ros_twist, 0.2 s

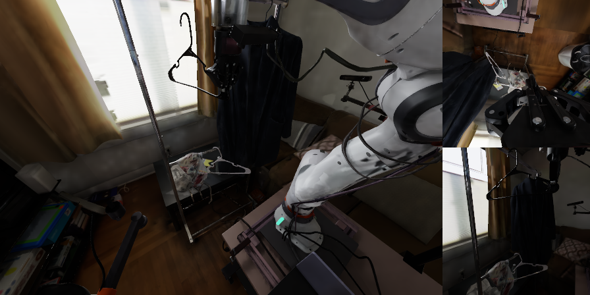R 283 210 903, 6 1 -100, -12 99 0, 7. Camera -107 489 1069, 65 -44 -62, -56 -83 0

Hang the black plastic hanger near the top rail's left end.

twist: {linear: {x: 0.129, y: 0.040, z: 0.154}, angular: {x: 0.08, y: -0.25, z: -0.03}}
gripper: {position: 0.000}
